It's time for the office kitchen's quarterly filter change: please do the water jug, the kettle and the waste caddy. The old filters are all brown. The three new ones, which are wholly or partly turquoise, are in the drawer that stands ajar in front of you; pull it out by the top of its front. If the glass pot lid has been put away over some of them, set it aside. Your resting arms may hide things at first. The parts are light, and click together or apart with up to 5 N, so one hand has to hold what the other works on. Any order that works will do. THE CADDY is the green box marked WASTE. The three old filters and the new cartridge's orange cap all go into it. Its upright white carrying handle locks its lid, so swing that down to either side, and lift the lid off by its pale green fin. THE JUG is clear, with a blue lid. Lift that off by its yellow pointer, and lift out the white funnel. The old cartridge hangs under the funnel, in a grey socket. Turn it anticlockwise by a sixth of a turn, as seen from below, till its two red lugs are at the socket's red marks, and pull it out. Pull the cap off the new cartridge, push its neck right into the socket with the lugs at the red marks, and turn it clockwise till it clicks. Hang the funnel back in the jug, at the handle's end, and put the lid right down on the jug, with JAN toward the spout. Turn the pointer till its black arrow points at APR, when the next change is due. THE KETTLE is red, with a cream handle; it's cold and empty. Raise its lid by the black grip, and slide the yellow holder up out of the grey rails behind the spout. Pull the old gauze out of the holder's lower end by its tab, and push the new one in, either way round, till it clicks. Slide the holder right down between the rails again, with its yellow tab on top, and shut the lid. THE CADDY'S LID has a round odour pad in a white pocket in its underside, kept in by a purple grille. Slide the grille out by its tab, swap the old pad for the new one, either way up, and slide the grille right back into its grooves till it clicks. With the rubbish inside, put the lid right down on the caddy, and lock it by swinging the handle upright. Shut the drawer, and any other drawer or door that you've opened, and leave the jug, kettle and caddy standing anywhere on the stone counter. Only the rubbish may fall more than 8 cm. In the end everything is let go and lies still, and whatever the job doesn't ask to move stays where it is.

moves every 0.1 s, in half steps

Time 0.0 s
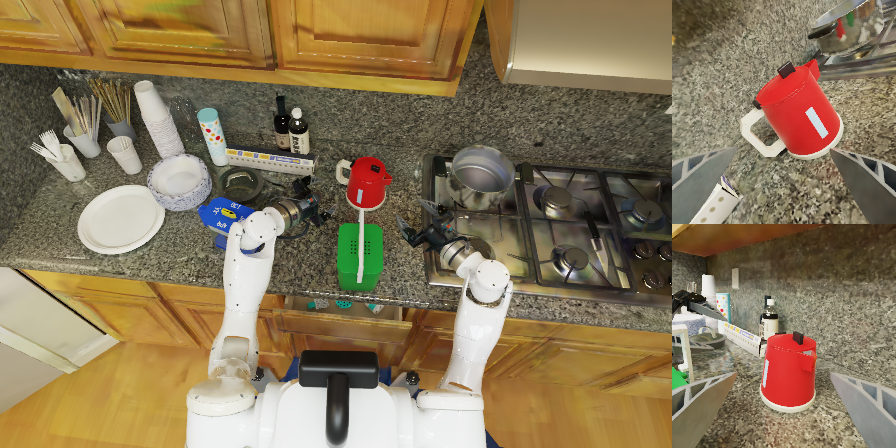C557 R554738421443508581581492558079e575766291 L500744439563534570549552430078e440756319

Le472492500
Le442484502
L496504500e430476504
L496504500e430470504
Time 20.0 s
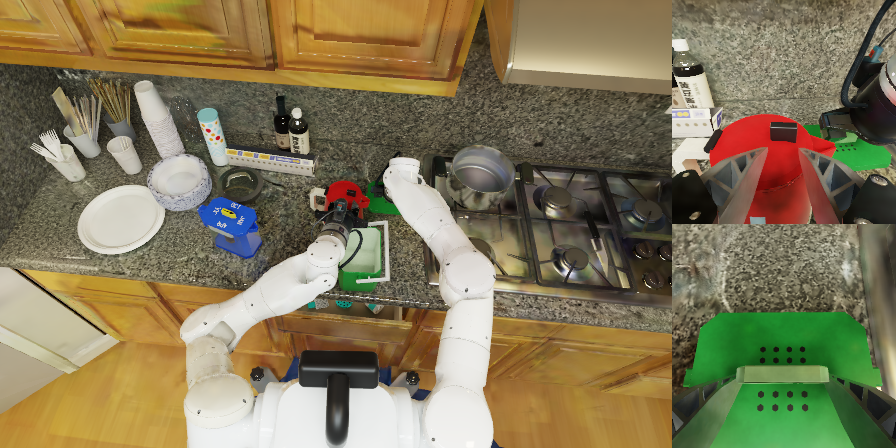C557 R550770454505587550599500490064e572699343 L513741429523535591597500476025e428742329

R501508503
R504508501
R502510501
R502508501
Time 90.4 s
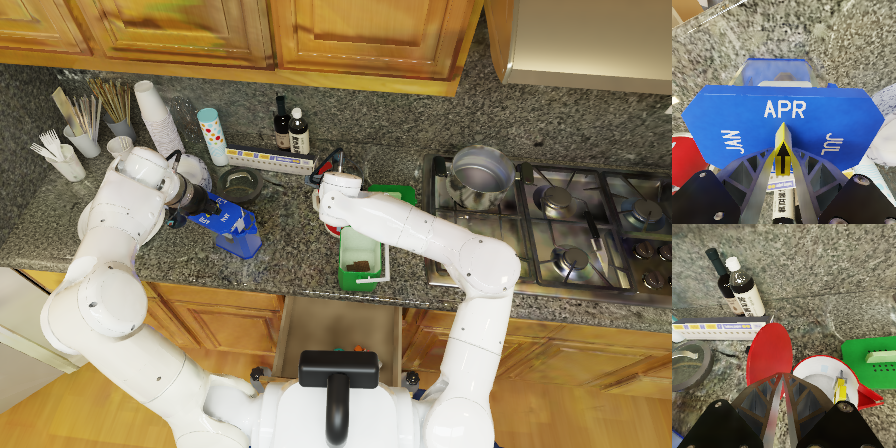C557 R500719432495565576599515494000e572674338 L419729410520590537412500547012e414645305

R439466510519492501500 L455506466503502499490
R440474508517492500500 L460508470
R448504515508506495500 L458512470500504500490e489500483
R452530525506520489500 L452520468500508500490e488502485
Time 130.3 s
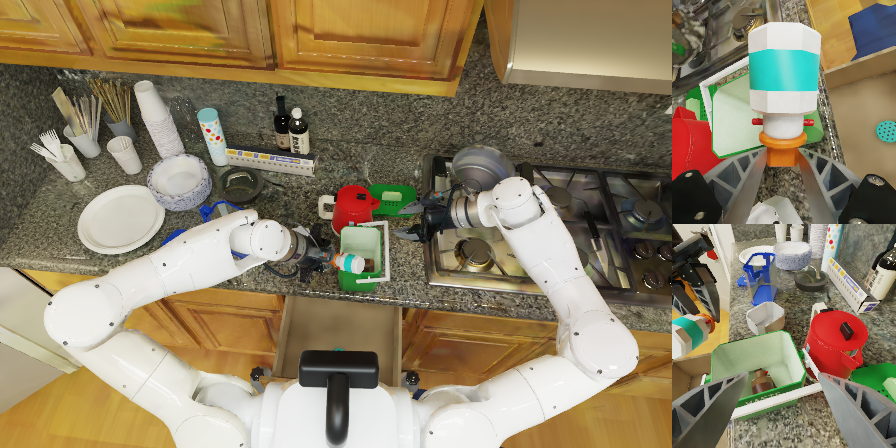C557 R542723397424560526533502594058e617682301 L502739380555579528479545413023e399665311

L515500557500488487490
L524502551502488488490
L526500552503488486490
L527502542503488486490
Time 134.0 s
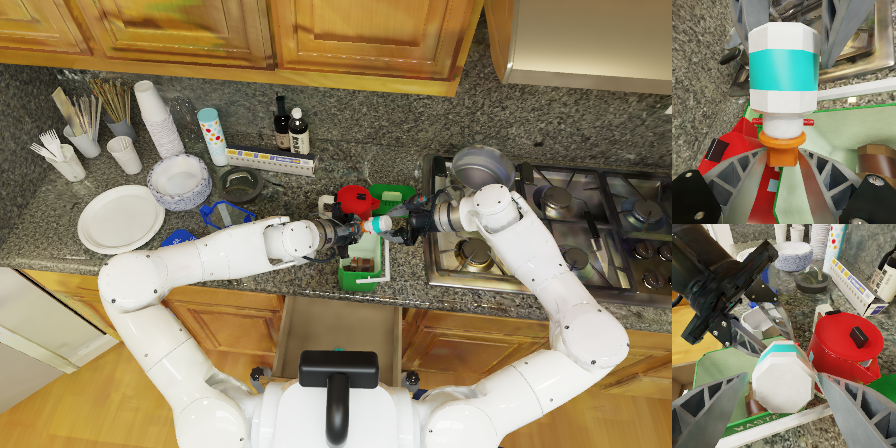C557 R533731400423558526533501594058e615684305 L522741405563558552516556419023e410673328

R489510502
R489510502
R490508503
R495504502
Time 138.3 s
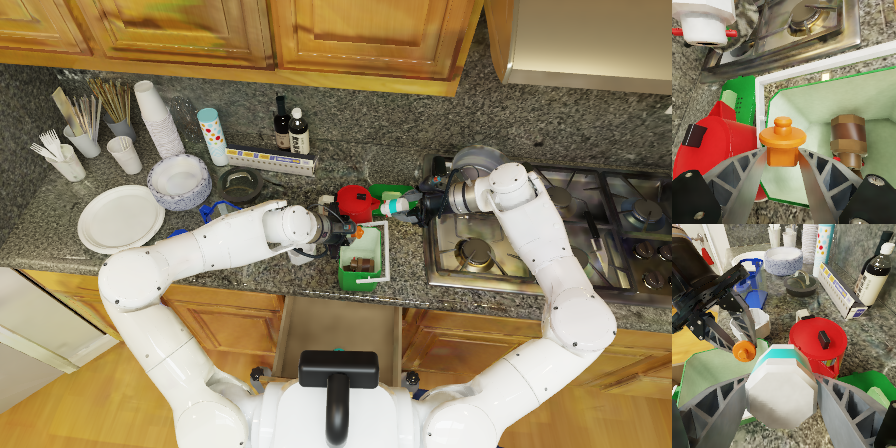C557 R543722410423558526533502594044e611681312 L517743401556573539501547412023e413667327

R525474524 L509474482489510519490
R507492509 L509472476485512522490
L511468476487514523490
L511472476487514525490
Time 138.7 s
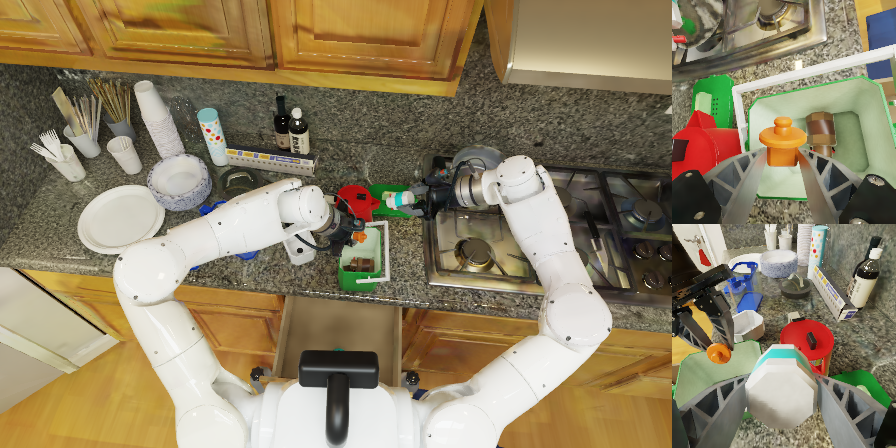C557 R545720412423558527534501594044e609680313 L518739395547585525486535407023e423660328

L508490484489510519490
L507506492493506512490
L502524494495504509490
L501530496495502507490
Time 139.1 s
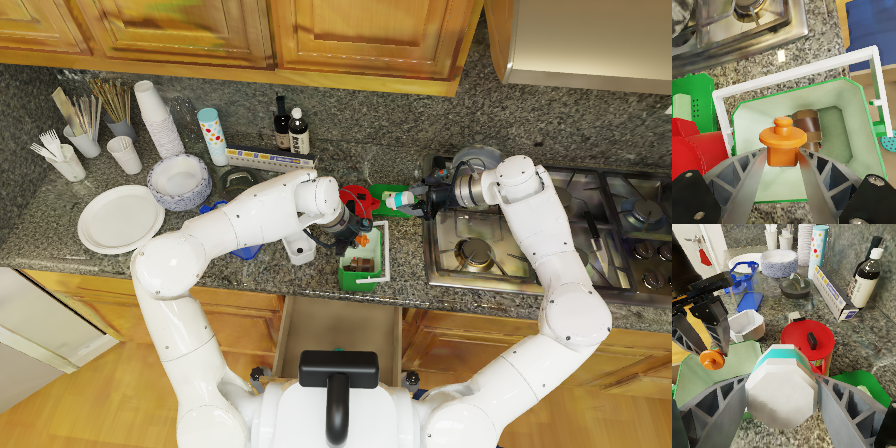C557 R545720412423558527534501594044e609680313 L519741393540590518479528406023e430657330

L499520497
L500516500
L499518502
L500516500
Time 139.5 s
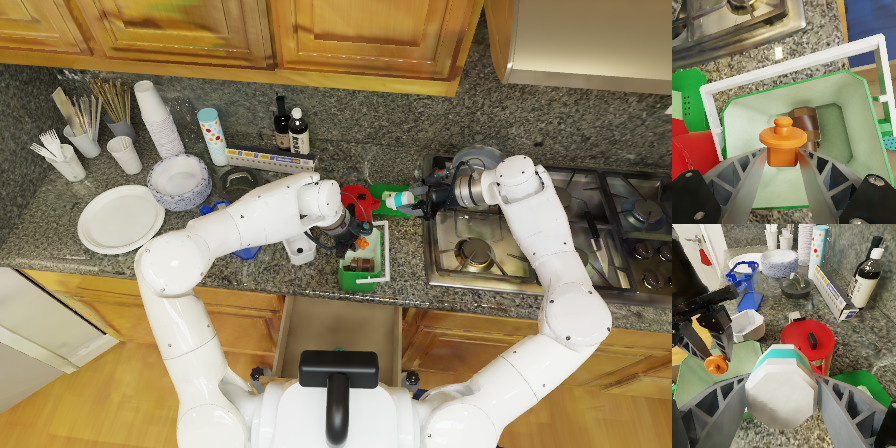C557 R545720412423558527534501594044e609680313 L519744393539591517478527406023e431658331

L501514498
L500514500
L501516498
L500514500
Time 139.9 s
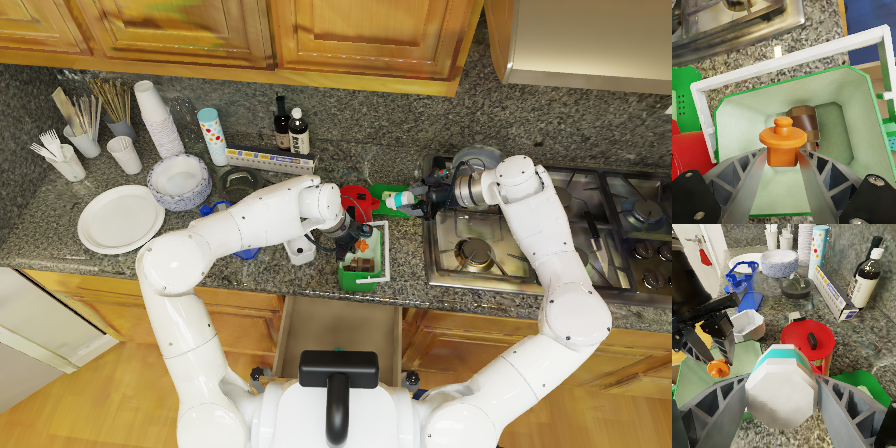C557 R545720412423558527534501594044e609680313 L519747393539591517478527406023e431659332

L500514500
L500516500
L499510497
L499504497
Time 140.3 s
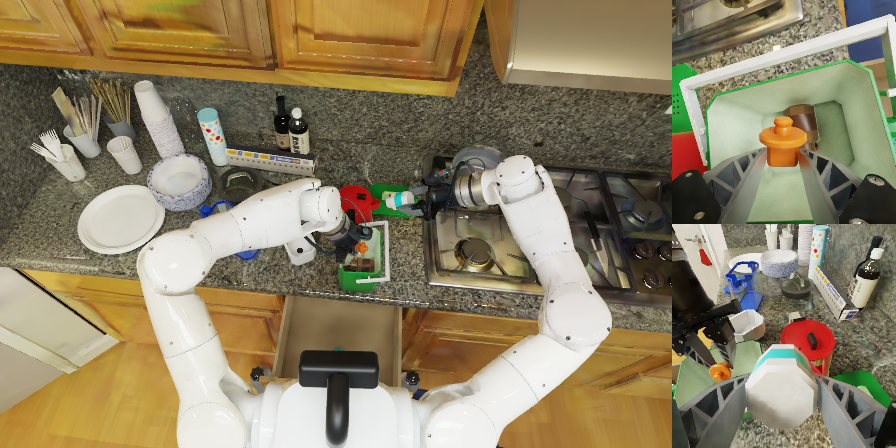C557 R545720412423558527534501594044e609680313 L519750392539591517478527406023e431660333

hold
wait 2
L499500502500500500516
L499500502500500500516
L500500500500500500513
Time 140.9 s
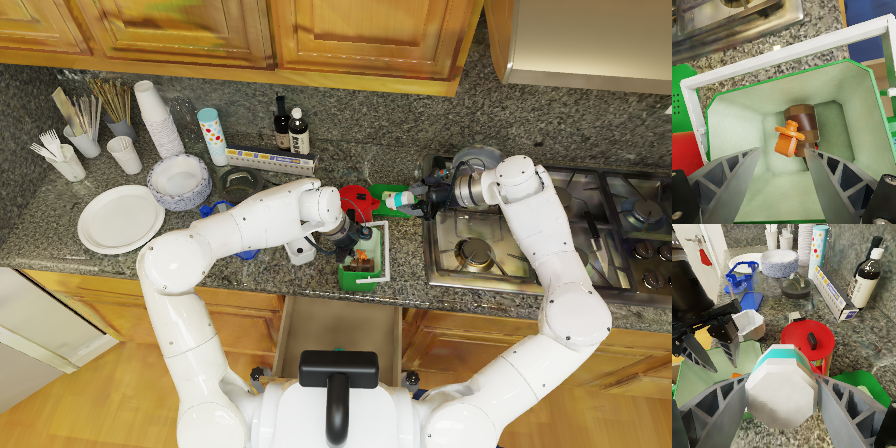C557 R545720412423558527534501594044e609680313 L519750393539591517478527406037e431660333

hold
hold
hold
hold
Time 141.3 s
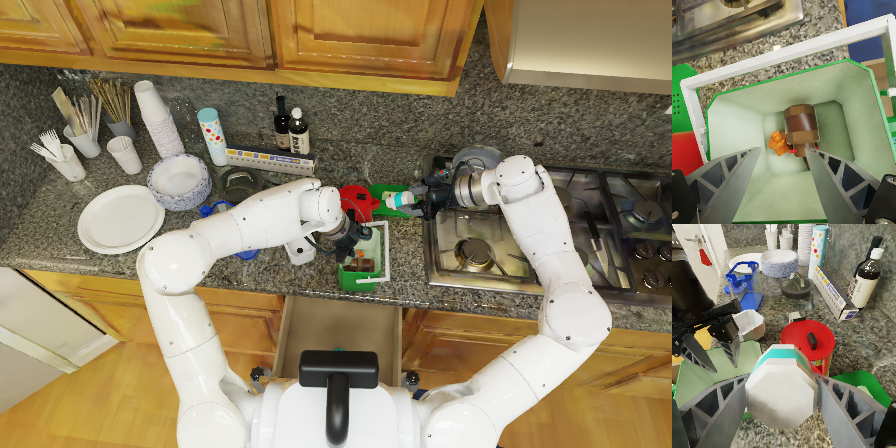C557 R545720412423558527534501594044e609680313 L519750393539591517478527406037e431660333

hold
hold
L500470500
L500440500
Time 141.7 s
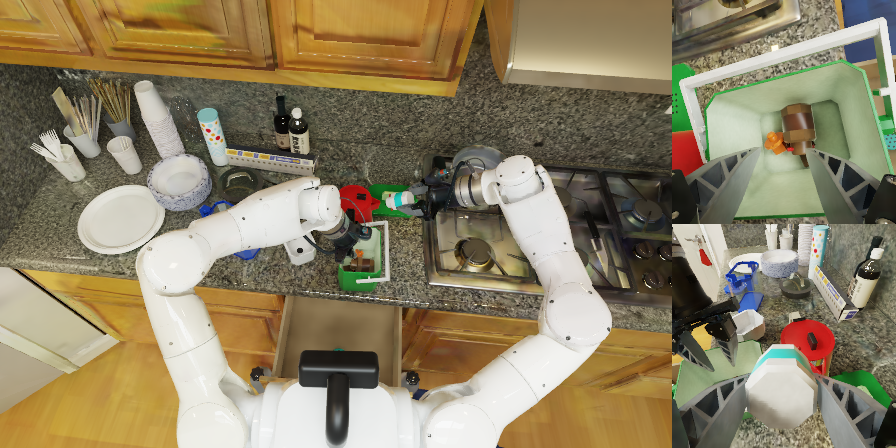C557 R545720412423558527534501594044e609680313 L519747392538591516478526406037e430659332

L483416505500490496500
L465414502496482494500
L445454503493478491500
L437496503493476491500
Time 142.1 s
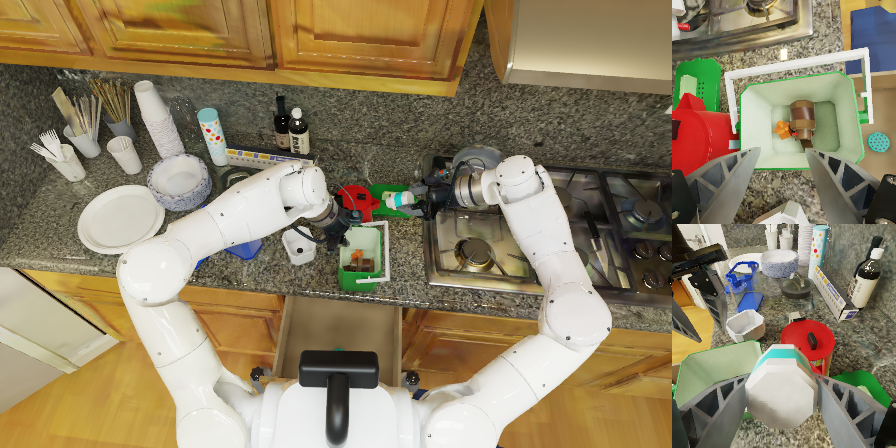C557 R545720412423558527534501594044e609680313 L511735392540590518491523403037e424656326

L429520497490476492500
L432520494488476491500
L430520498489474490500
L437520498490476492500
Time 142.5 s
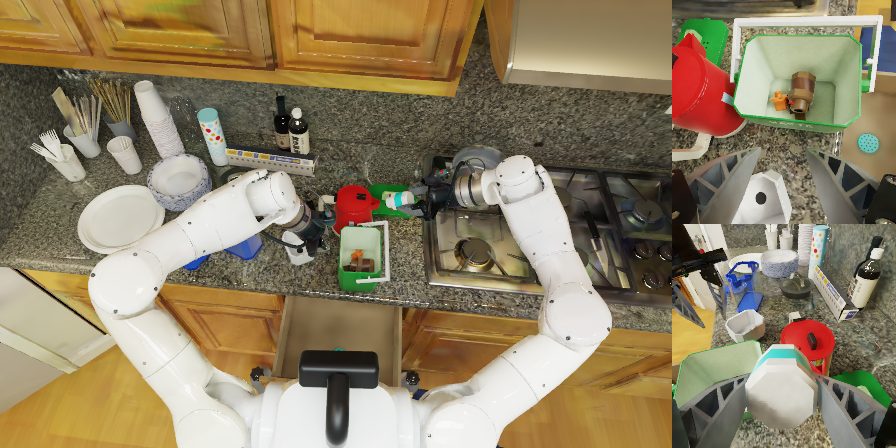C557 R545720412423558527534501594044e609680313 L497740392542589518510515402037e412660322

L436520496490478492500
L436520496491478490500
L432520499490476492500
L439530499490476492500
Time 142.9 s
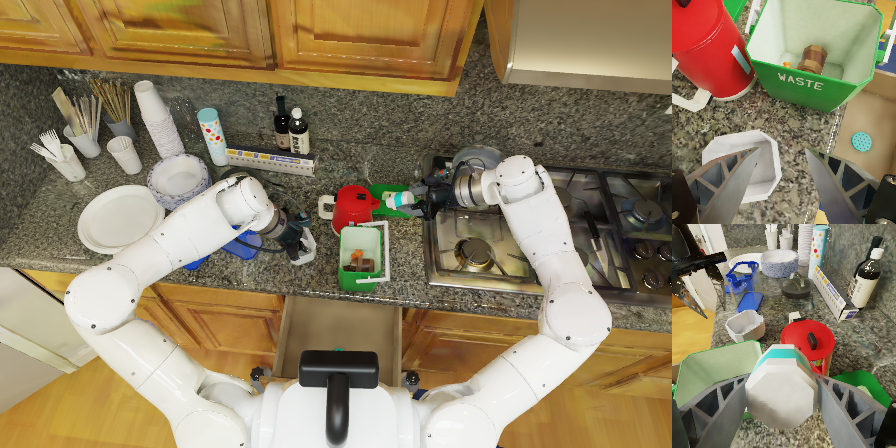C557 R545720412423558527534501594044e609680313 L484744392544588519526508404037e403665316

L449534500492478493500
L458534499492480493500e477514481
L470526500494486493500e488506487
L489522502497492497500
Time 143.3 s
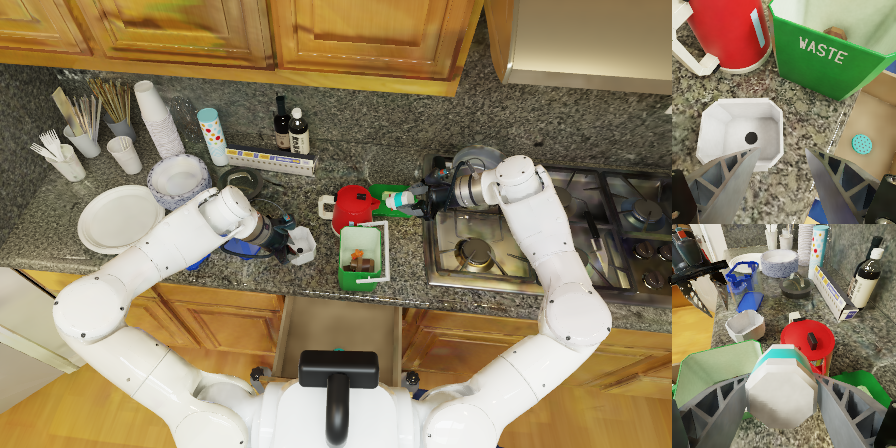C557 R545720412423558527534501594044e609680313 L476751392545587521538502408037e399669313

L505522504
L510522502
L510518502498498499500
L508514503
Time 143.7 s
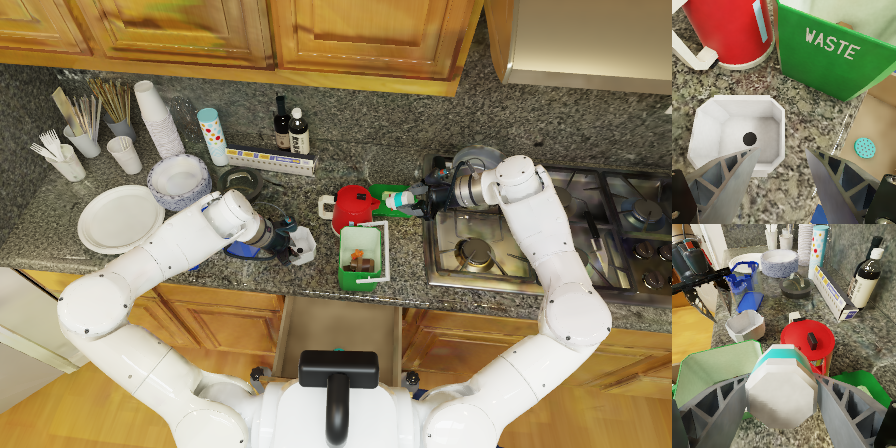C557 R545720412423558527534501594044e609680313 L477755393546587521540501408037e399670315

L508514503
L508512503
L508512503
L505508504
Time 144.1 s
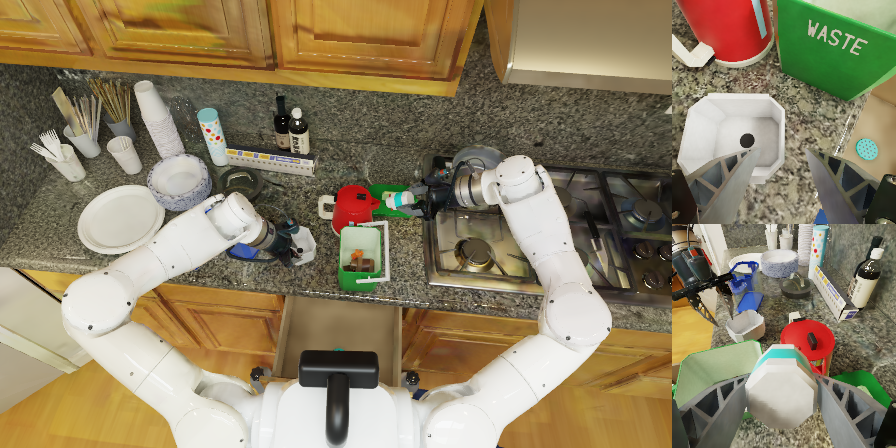C557 R545720412423558527534501594044e609680313 L478757393546587520540500408037e400670316

L504502501
L503498503
L504498501
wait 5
L509514503498498499486
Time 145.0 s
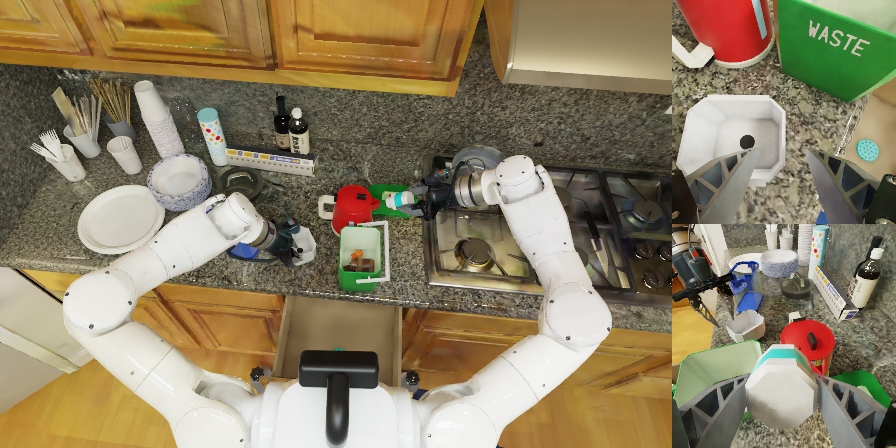C557 R545720412423558527534501594044e609680313 L479758393546586521540500409035e400671317

L517526506498500499486
L511524504500500500492
L509520505
L511518504
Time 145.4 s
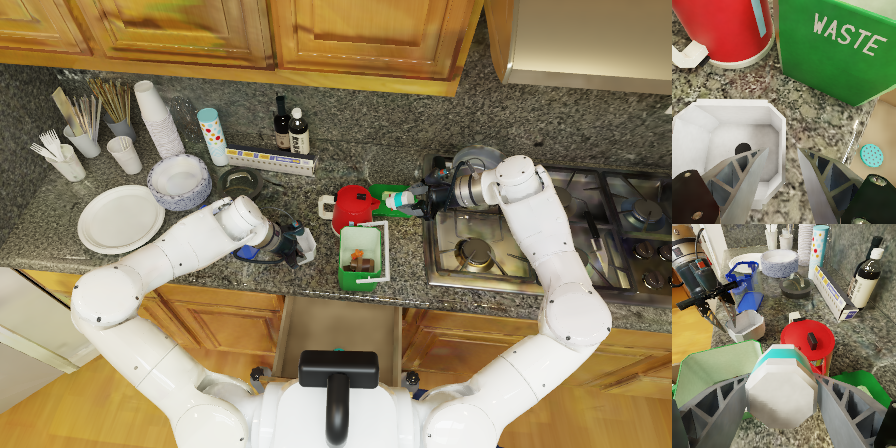C557 R545720412423558527534501594044e609680313 L481762395546586521541500409024e402672319

L509518503
L505512504
L503510503
L505510504
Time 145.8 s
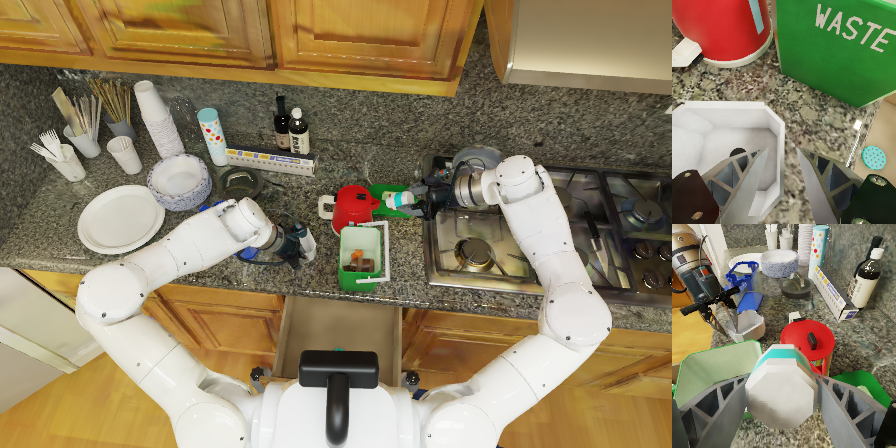C557 R545720412423558527534501594044e609680313 L483765395546586521541500409024e403673321

L505512504
L505514504
L505512504
L502506501
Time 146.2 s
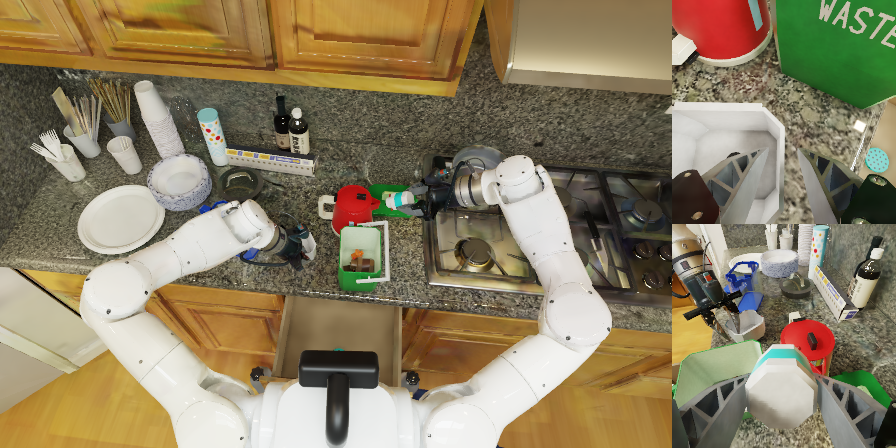C557 R545720412423558527534501594044e609680313 L484767395546586521541500409024e404673323

hold
hold
hold
L499500502500500500476
L499500502500500500476
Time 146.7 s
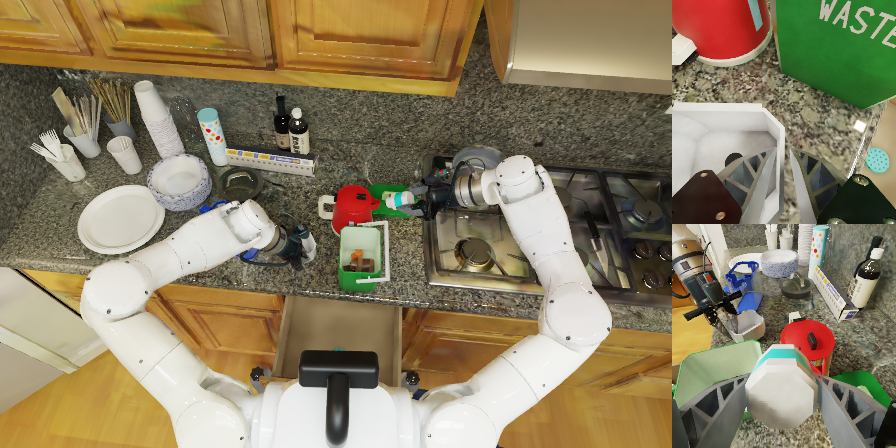C557 R545720412423558527534501594044e609680313 L484767396546586521541500409007e404673323

L499500502500500500489
hold
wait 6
R495502492513496511490 L500474500
R491506484525492520490 L500448500
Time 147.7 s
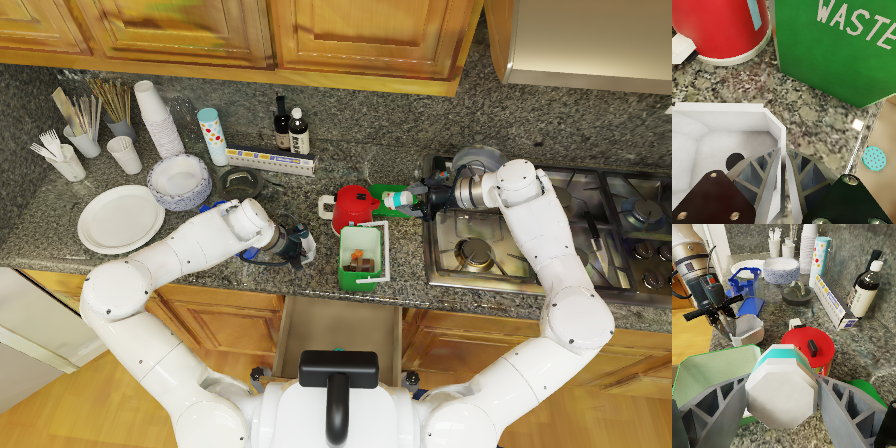C557 R544720411420552529531496595044e611682311 L484765395546587520540499409003e404673322

R494516481523494519490 L506426507495496490498
R492514482521494518490 L509420510490492481498
R491508484518494515490 L503436514491492484498
R495512483520494516490 L509444516486490480498
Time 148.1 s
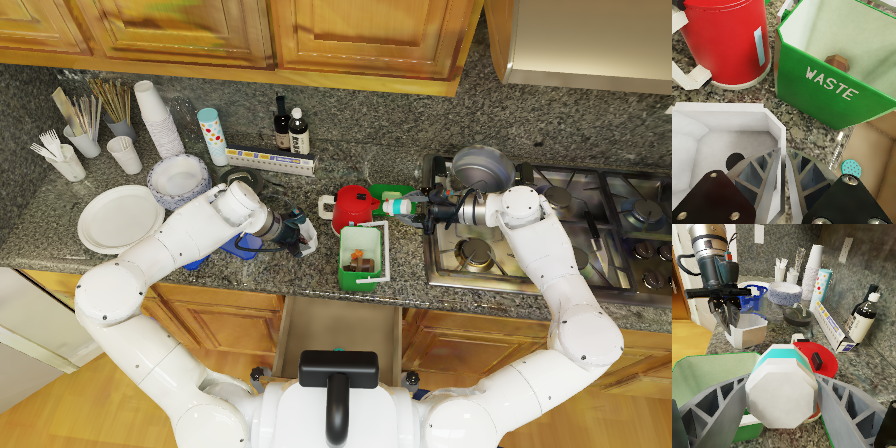C557 R543722408413537532528484595044e616689306 L486751396554583515544488411003e403671321

R492508482525494520490 L517444517480488473498
R493516478524494522490 L520448520481488472498
R491516478526492522490 L520454520481488472498
R486516480526492522490 L522458521479486471498
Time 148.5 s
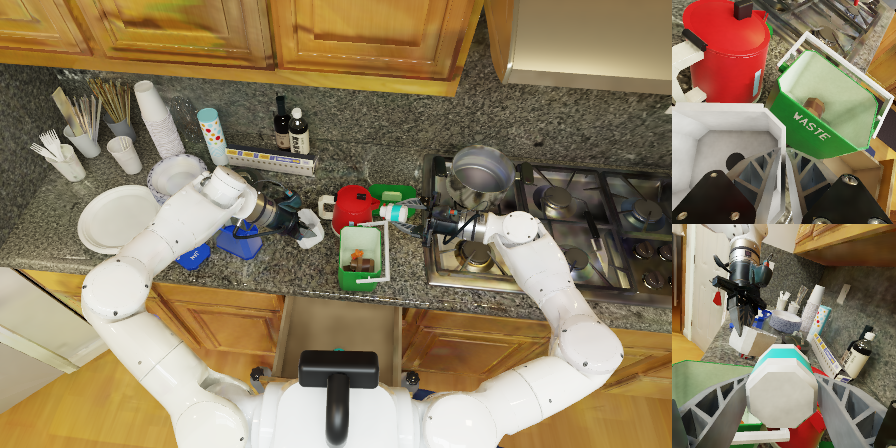C557 R540723404407516532526468591044e618694303 L490741399569571509546466418003e405673323

R485518482526494522490 L522460521479486471498
R483514489517496517490 L523462519477488470498
R480512497507498509490 L523462519477488470498
R479502505505498504490 L525462520479486471498
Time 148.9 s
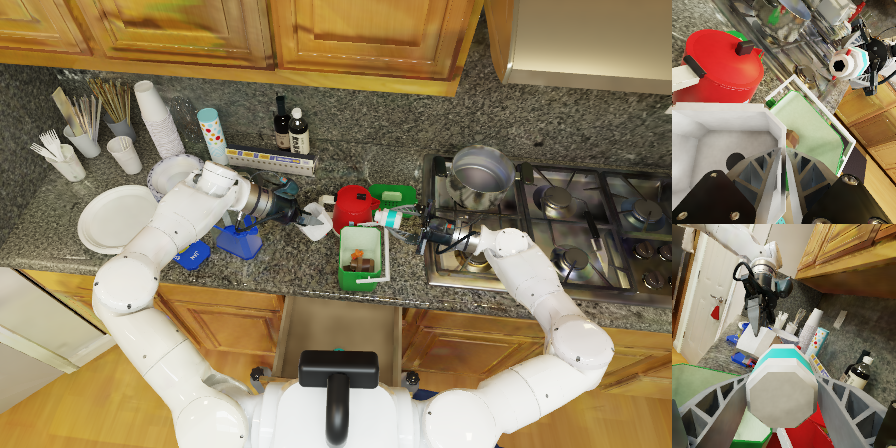C557 R537725402405503530526460588044e618698305 L495732403583556506543443430003e406676327

R479500505503498503490 L525460518479486471498e512504513
R478500507503500503490e495514509 L524460517477488470498e514502514
R480500508503500503490e497516508 L521462518477488475498
R486498503 L520468516478488473498
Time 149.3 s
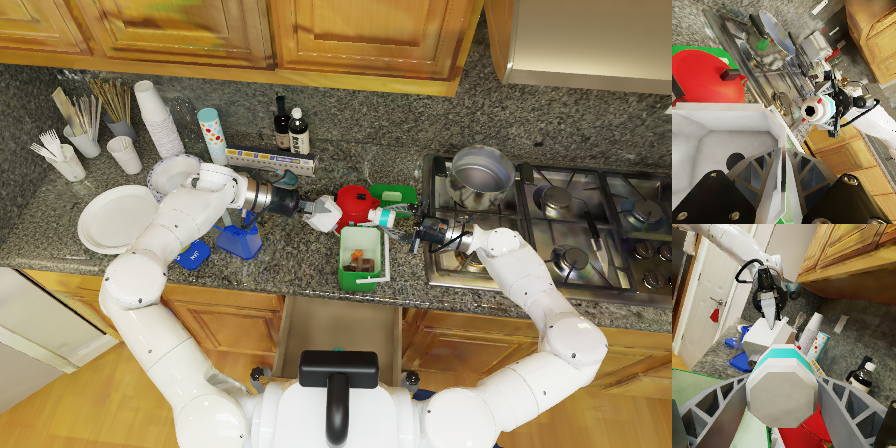C557 R533725403404501529526459587044e617700306 L500723407592538506535425444003e408678329

R495500502 L521470512477488470498
L517476511476488472498
L515478512476488472498
L514480507477488470498
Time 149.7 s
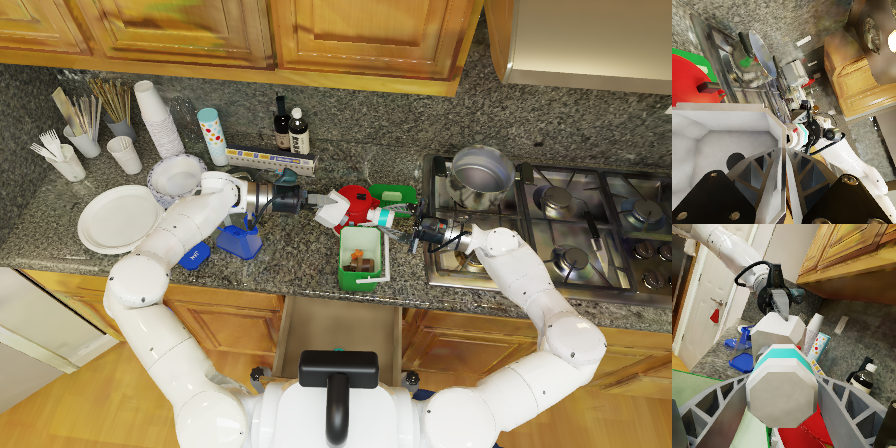C557 R532725403404501529526459587044e616700307 L504718409598519510522411460003e408682330

L513486505478488473498e496508499
L508492503487492483498e500498500
L506494500488494487498
L510486502485494482498
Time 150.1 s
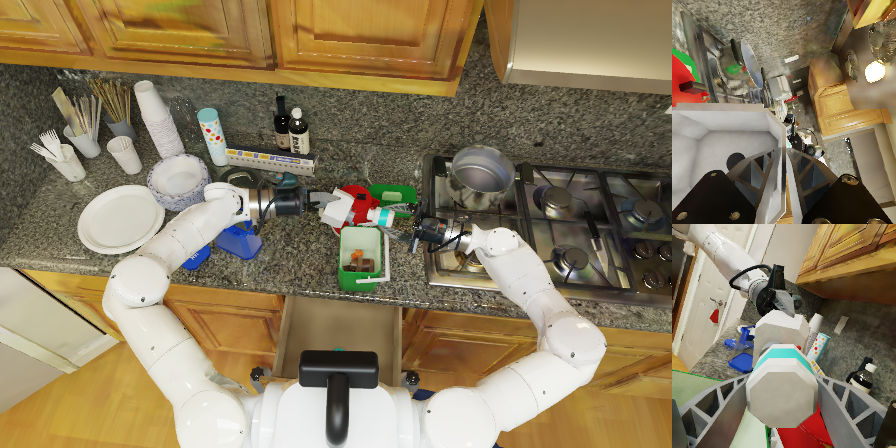C557 R532725403404501529526459587044e616700307 L506715410599507515511405472003e407683330

L508490501486494480498
L508494503484492479498
L509490503483490477498
L508492501485492482498
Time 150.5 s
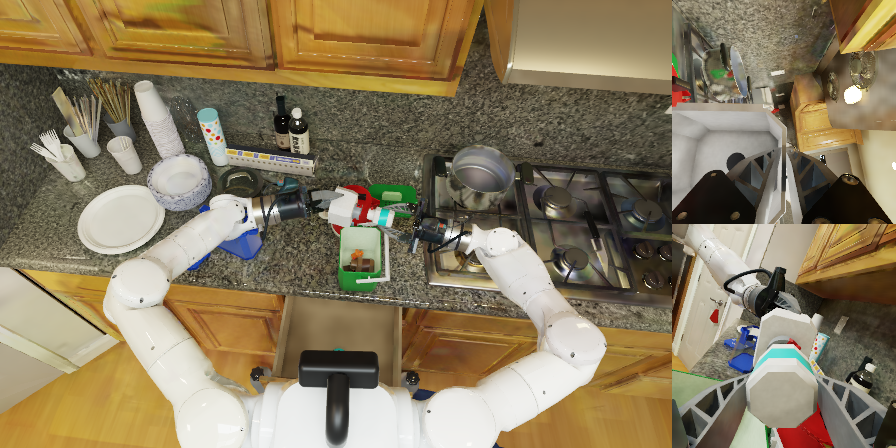C557 R532725403404501529526459587044e616700307 L508713411598494521498402483003e406686330

L503496499493498491498
L500496500
L499496502
hold
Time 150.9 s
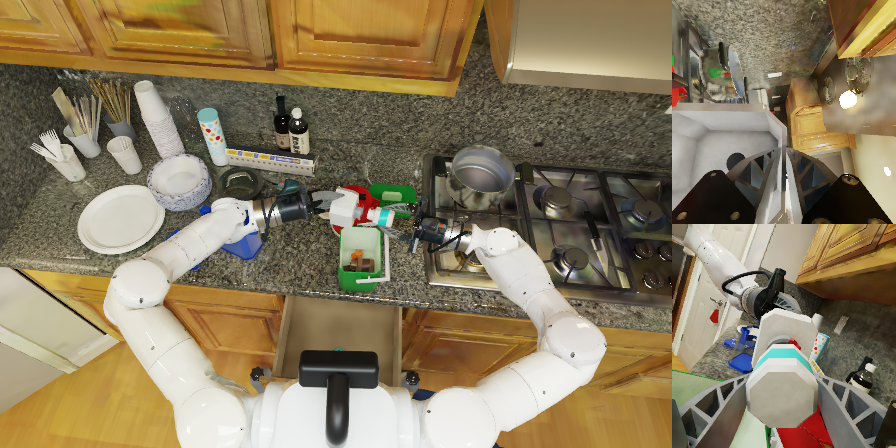C557 R532725403404501529526459587044e616700307 L509713411597492521495401484003e406687330

L500496500
L501496498
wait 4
R493500502
R487502506500496500490
R483502505
R485502507
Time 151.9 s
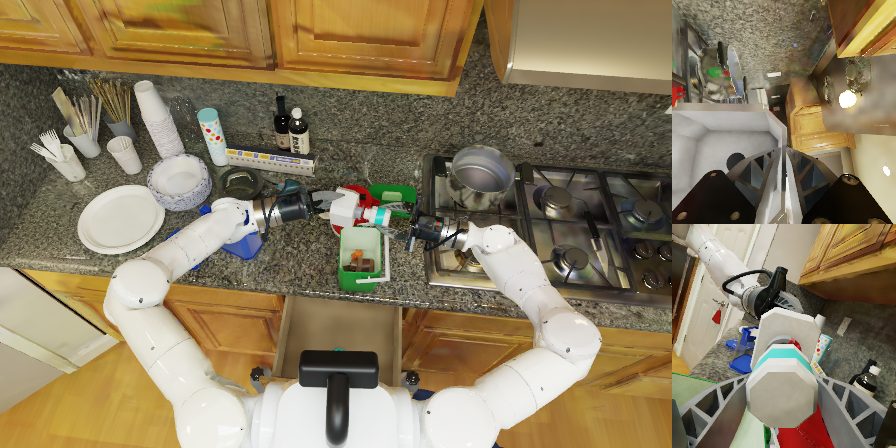C557 R530725404404500528525459588044e615701309 L509713411597492521495401484003e406687330

R485500505
R483500505
R489500500
R487500500
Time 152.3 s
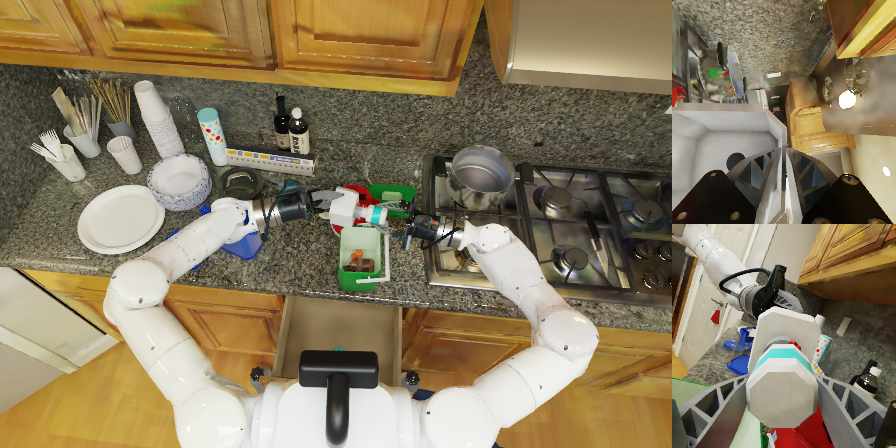C557 R528725405404500528525459588044e614701310 L508713412597492522495401484003e406687330

R487500501
R489500502
R489500502
R486500503
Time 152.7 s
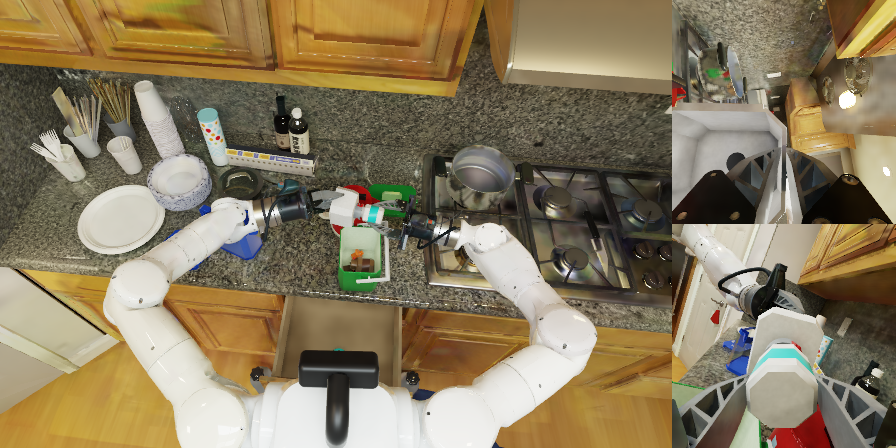C557 R525725406404500528525459588044e614701311 L508713412597492522495401484003e406687330

R488500504
R494500500
hold
hold
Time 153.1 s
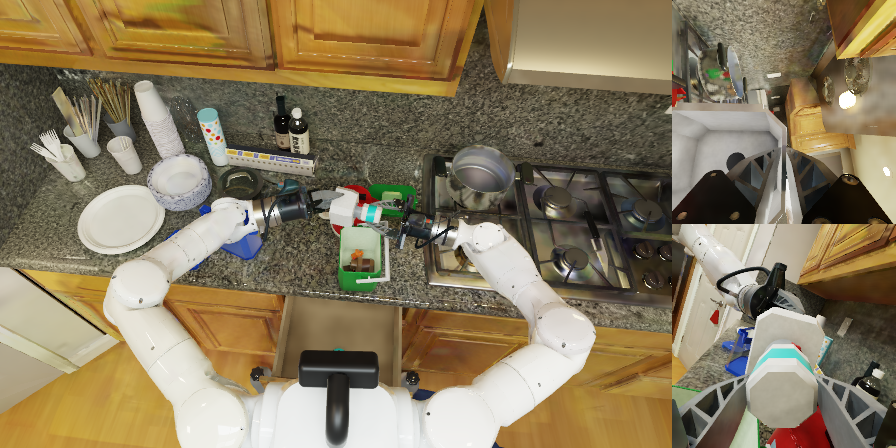C557 R524725406404500528525459588044e613701312 L508713412597492522495401484003e406687330

hold
R498500499476498506490
R498500499453498512490
R498500499446500514490
R498500499445500516490
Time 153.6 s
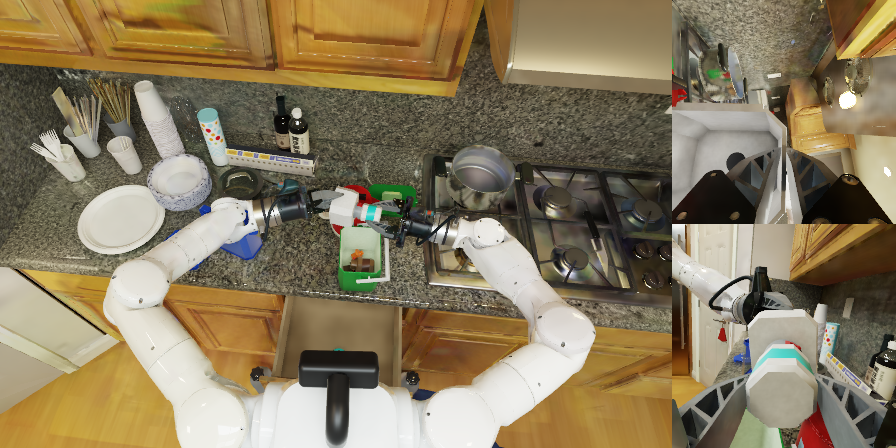C557 R524725406404501527527492596044e613700312 L508713412597492522495401484003e406687330

R499500497445500516490
R499500497445500516490
R498500499448500515490e501512498
R498500499450500514490e501514498
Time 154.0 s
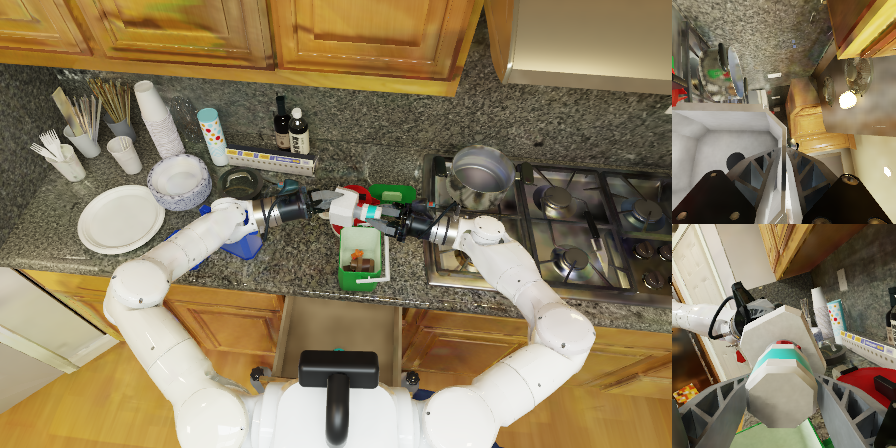C557 R524726406404501527526533591044e613701312 L508713412597492522495401484003e406687330

R500498500457500514490
R500498500462500512490
R500498500466500511490
R498498499469500510490
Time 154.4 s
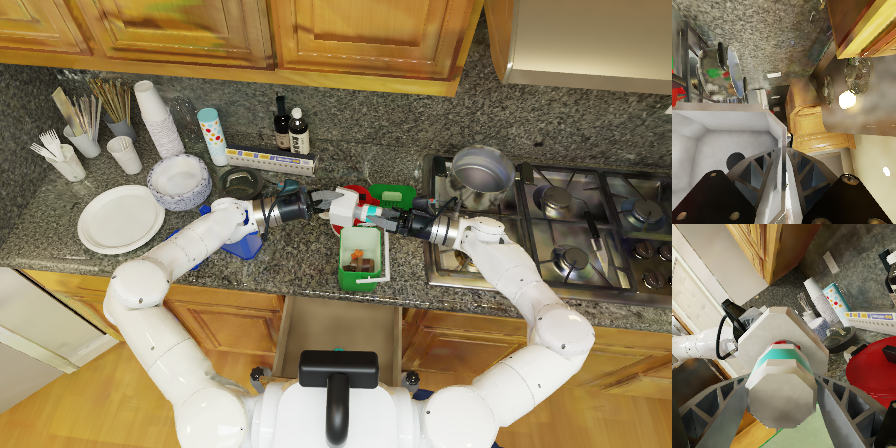C557 R524725406404501527522559577044e614702312 L508713412597492522495401484003e406687330

R497500501483500506490
hold
hold
hold
hold
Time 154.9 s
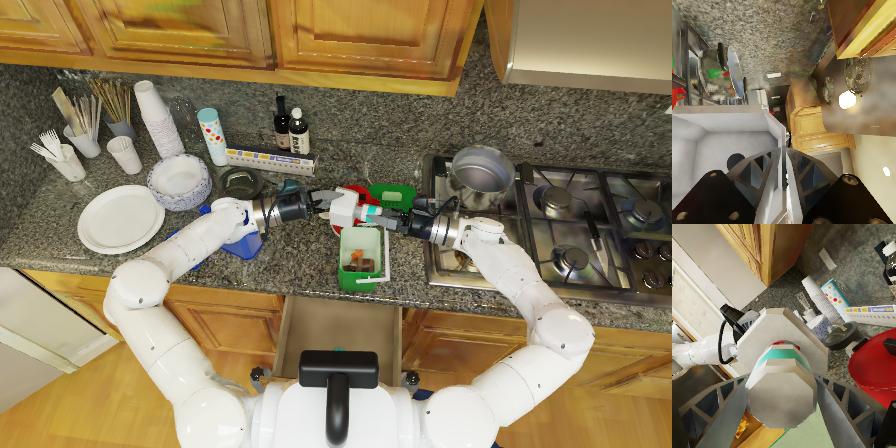C557 R524725406404501527521563574044e613702312 L508713412597492522495401484003e406687330

R498500499500500500515
R498500499500500500515
R500500500500500500513
L493498506
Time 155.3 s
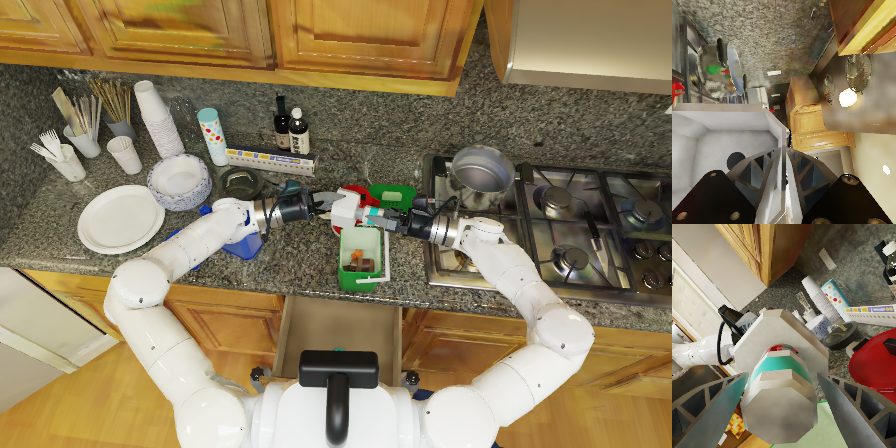C557 R524725406404501527521563574058e613702312 L509713411598492521495401485003e406687330

L493498506
L493498506
L496500505
R529500491
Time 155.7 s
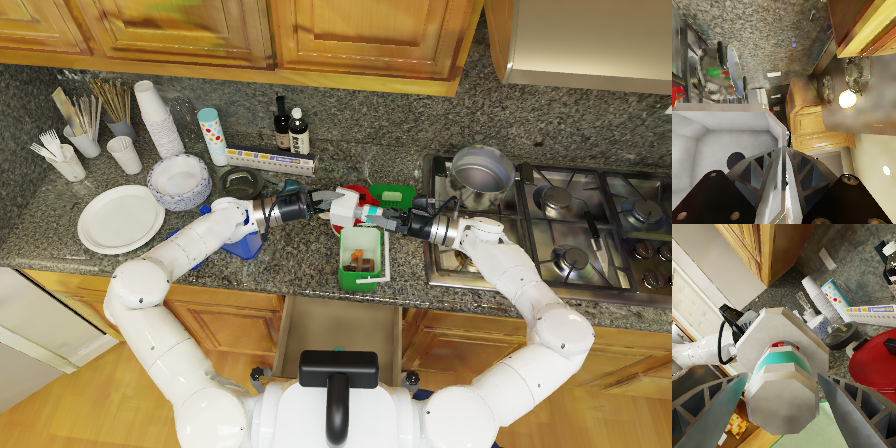C557 R524725405404500527521563575058e614702311 L509713411597492521495401484003e406687330

R557500483
R578504490498506493500
R578504497498510489500
R547498500498508493500
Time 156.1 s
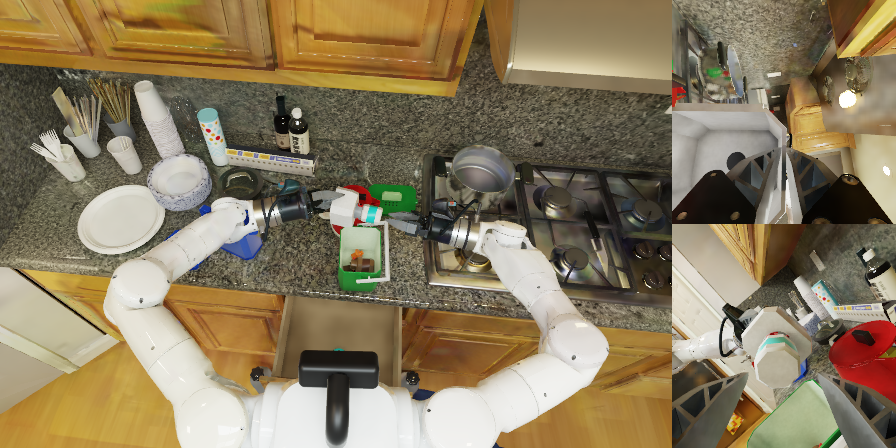C557 R538726404405505531527563573058e617700306 L508713411597492521495401484003e406687330

R496504522498510489500 L475500497504498512498
R460512545497514480500 L450498497509498522498e467486467
R461502537499510485500 L451492499510498519498e471490470
R455498530499512485500 L449488500512498519498
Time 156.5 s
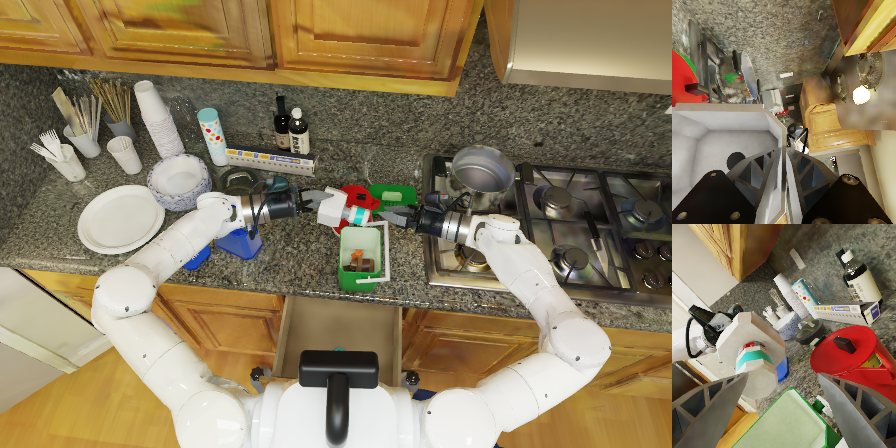C557 R533728411410517539541560568058e617699306 L501714411597503522508402479003e401685325

R448508538497518480500 L440494495513500528498
R454500521499510485500e495502507 L451490501511498521498
R450502516497512484500e498504506 L448488502511496521498
R447508523498524478500 L437496496512498530498
